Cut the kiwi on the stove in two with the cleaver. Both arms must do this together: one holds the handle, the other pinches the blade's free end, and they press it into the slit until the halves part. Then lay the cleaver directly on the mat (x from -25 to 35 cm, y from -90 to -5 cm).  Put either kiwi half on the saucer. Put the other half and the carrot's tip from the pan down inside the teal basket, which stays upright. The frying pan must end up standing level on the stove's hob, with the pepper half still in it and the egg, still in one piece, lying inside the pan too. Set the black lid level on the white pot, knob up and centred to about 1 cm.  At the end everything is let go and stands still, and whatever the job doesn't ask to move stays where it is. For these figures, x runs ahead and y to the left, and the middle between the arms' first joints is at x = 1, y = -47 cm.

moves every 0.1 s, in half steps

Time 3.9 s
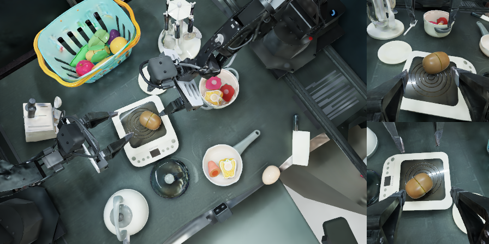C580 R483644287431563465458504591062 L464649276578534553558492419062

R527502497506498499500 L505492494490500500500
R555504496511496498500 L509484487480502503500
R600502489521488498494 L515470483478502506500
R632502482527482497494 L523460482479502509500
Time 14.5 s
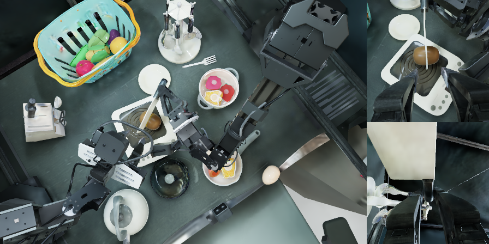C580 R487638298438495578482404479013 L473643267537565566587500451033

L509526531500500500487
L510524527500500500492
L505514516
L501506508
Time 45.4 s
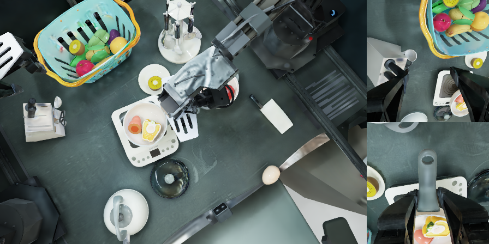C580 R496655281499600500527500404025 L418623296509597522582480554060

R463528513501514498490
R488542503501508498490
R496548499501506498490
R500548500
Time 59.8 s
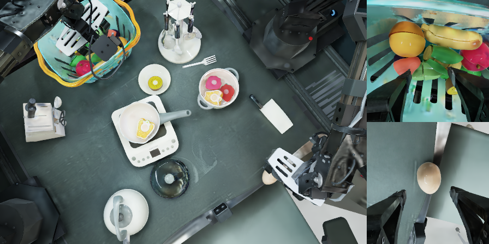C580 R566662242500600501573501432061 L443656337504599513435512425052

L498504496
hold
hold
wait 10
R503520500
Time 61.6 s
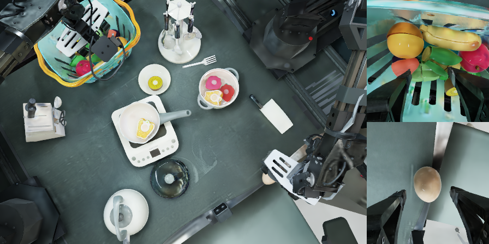C580 R566669241500600500573500432061 L443656336504599512435512425052

R502546507
R502532507
R501520508
R501512508
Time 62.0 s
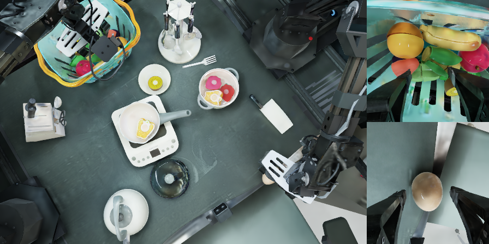C580 R566673241500600500573500432061 L443656336504599512435512425052

R501510508
R502508507503498500464
R500508507503498500464
R501506506502498501477
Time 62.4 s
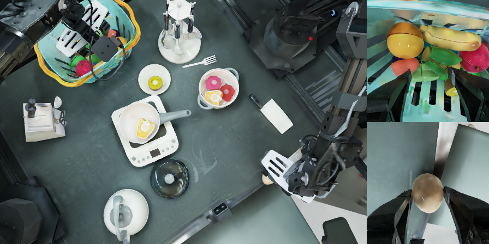C580 R566674241500600500574500433041 L443656336504599512435512425052

R501504506502498501485
R501504506502500501485
R502502504500500500485
R500480503
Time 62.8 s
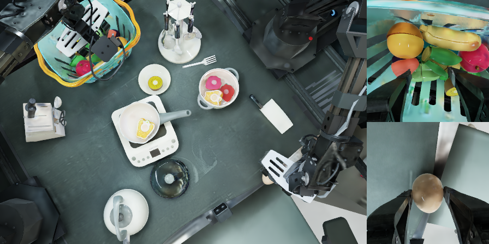C580 R566674241500600500574500433041 L443656336504599512435512425052

R500454503
R499440502
R500432493
R499448487
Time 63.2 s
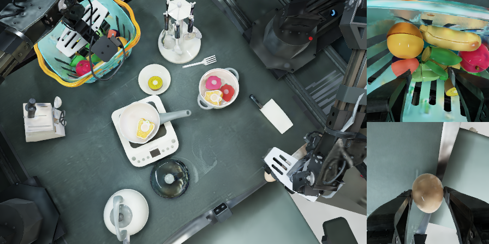C580 R566668243500600503574502433041 L443656336504599512435512425052

R499464487
R501476486
R501478486
R501482488
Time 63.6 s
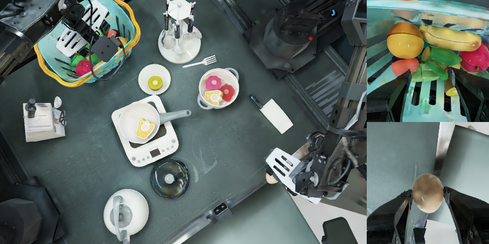C580 R566665242500600501574501433041 L443656336504599512435512425052

R501490496
R501494498
hold
hold
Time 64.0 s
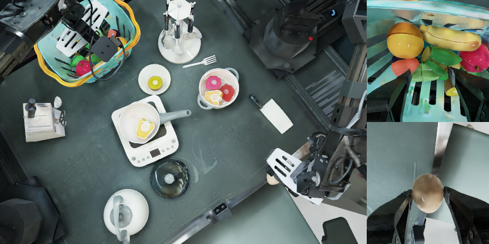C580 R566664242500600500574500433041 L443656336504599512435512425052

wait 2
R477498508500514500490 L500472500
R455494517500528500490 L500444500
R415488532500554500490 L499410502
R383486546503572500490 L497394500
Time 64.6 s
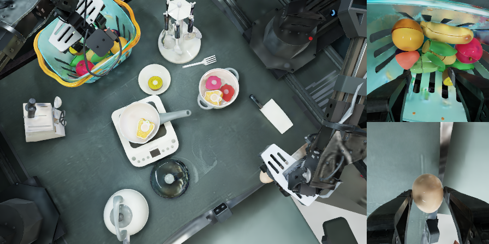C580 R558662243500600499560499420041 L442647336503599511436511424052

R366486555503582500490 L470414480504500498500
R363484559503584500490 L443438459507502498500
R366482555500586500490 L418462440507502498500
R367480554500584500490 L409476428505500496500
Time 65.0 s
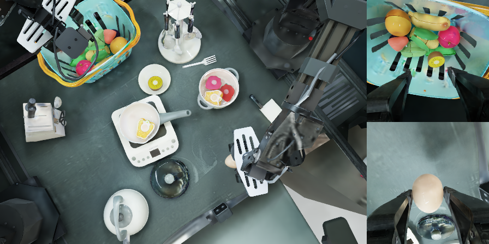C580 R535659252500600500513500401041 L432635328505599515436515425052

R366480551500584500490 L420480412505500496500
R366480551500584500490 L437482400
R366486551502584501490 L469484386504502498500
R368492552503584500490 L491488380
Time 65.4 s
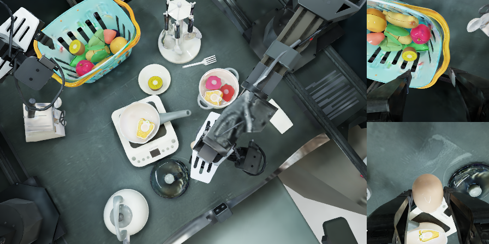C580 R512654261499600499462499408041 L421628310507598520437520424052

R369492551501584498490 L512486382504504498500
R371492552501584498490 L522486385
R373494551501584498490 L520486415500504500500
R376494551501584498490 L513484445
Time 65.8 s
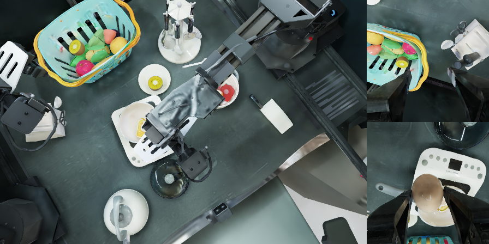C580 R489651269499600500421499439041 L423622293509597524437524426052

R380498549501584498490 L506498475
R384498547501584498490 L504510491
R402502540501578498490 L507518498
R418506534500572500490 L507520498
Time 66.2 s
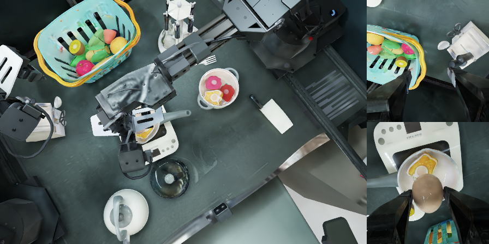C580 R473649275499600501402500479041 L423620291509597524437524426052

R449518522500562500490 L506520499
R475526511498554499490 L506518502
R489538505498538499490 L504518501
R493544502500526500490 L504514501
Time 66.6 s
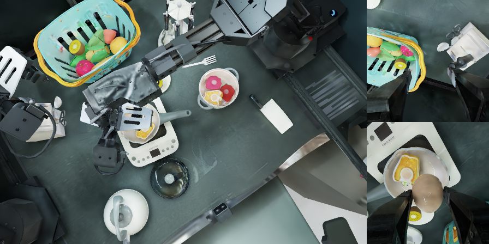C580 R467652277499600500401499513041 L424622290509597522437523426052

R496550505501514498490 L502508501
R500552507502508497490 L502504501
R500538507
R499526509
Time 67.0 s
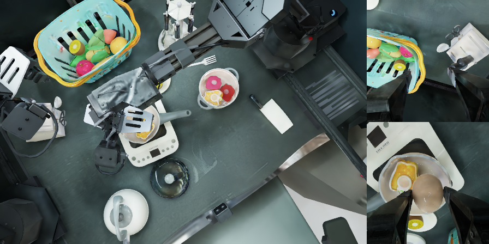C580 R466657277499600500401499516041 L424623291508597521436522426052

R500518507
R499516509
R499516509
R499516509
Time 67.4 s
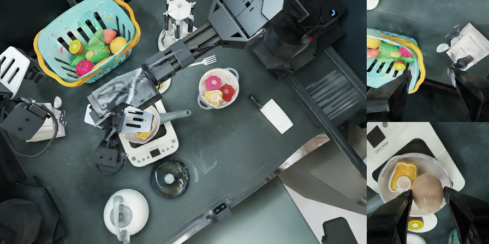C580 R466658277500600500401499516041 L424623290508597521436522426052

R500512507
R499506504
R499504502
hold
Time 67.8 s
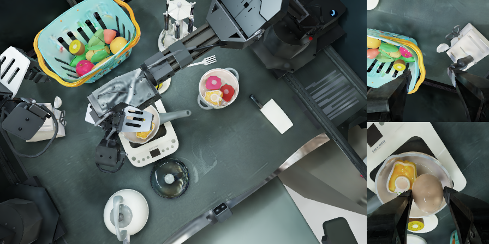C580 R466659278500600501402500518041 L424623290508597521436521426052

hold
hold
hold
R500498500499500502517
R500500500499500502517
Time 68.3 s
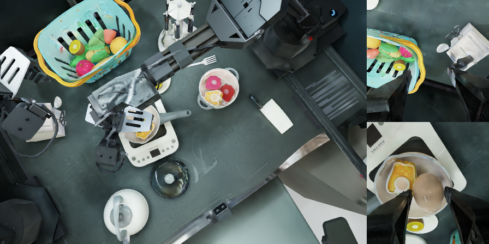C580 R466660278500600501402500518049 L424623290508597521436521426052

R500498500499500502513
R500494500
R500492500
R500492500
R500494500
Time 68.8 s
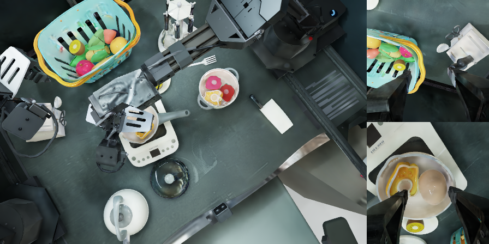C580 R466660278500600501402500518056 L424623290508597521436521426052

R500494500
R500494500
R498492499
R501496498
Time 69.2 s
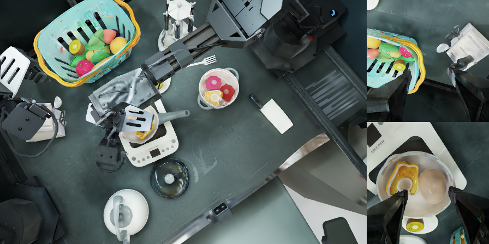C580 R466660278500600501402500518056 L424623290508597521436521426052

hold
hold
hold
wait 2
R501478498
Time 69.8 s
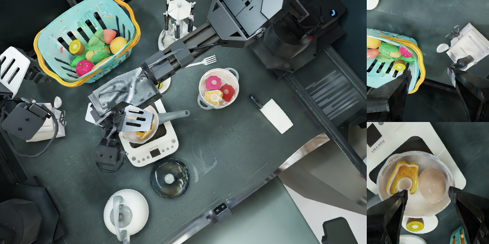C580 R466659278500600501402500518056 L424623290508597521436521426052

R502452494
R519448464
R536456434
R566472392499496502495
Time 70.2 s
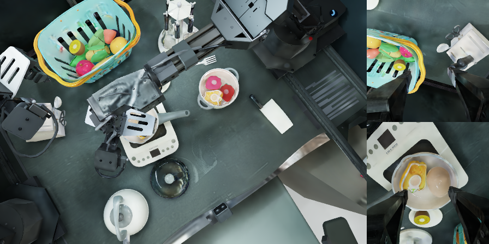C580 R470653273501600501402500520056 L424623291508597521436522426052

R585478366499494502495
R592486357499494502495
R591498358
R578514383
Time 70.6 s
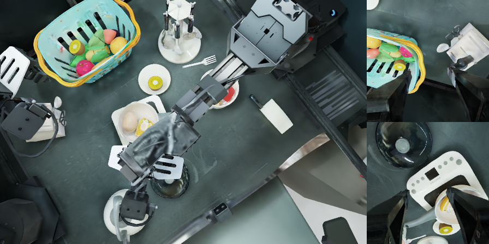C580 R486649250499600500402499518051 L424623291508597521436522426052

R565518401
R539534439501498498495
R520552465501500498495
R503562485
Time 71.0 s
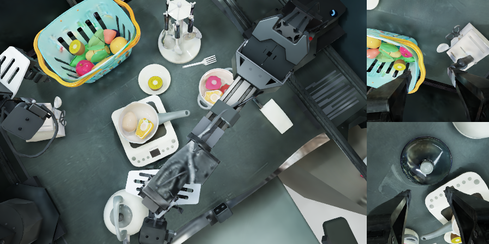C580 R493652239499600499402499518046 L424623291508597521436522426052

R501572496
R503556500
R503538500
R503526500
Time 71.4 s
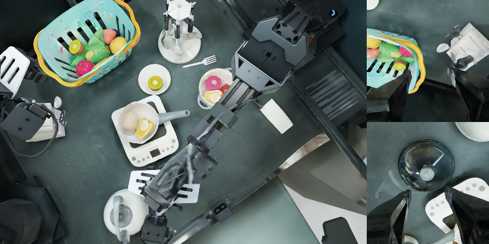C580 R493657239499600500402499518046 L424623291508597521436522426052

R503524500
R503522500
R503522500
R503518500
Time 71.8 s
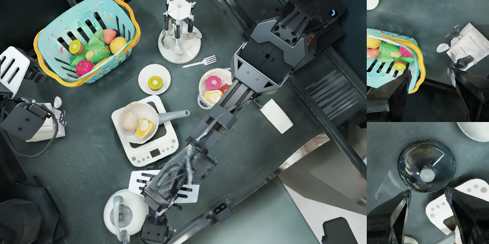C580 R493659239500600500402500518046 L424623291508597521436522426052

R501510498
R501504498
hold
hold
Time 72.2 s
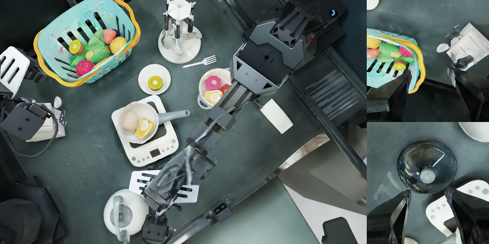C580 R493660239500600501402500518046 L424623291508597521436522426052

hold
R498518499
R500536497
R501548498
R502550501
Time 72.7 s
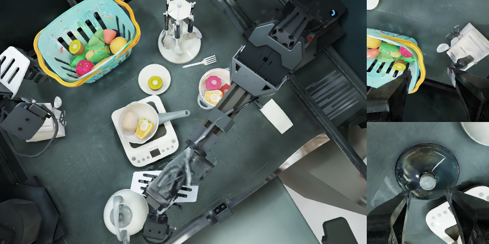C580 R493665238500600501402500518046 L424623291508597521436522426052

R502544501
R502540501
R502526501
R502512501
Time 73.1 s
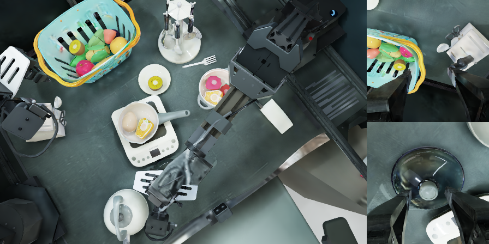C580 R493671238500600501402500518046 L424623291508597521436522426052

R502504501
R502504501
R500502500500500500463
R502502501500500500463
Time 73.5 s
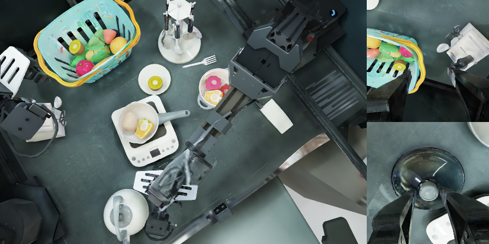C580 R493671238500600501402500518030 L424623291508597521436522426052

R502502501500500500477
R502502501500500500483
R499502502500500500483
R502502501500500500483
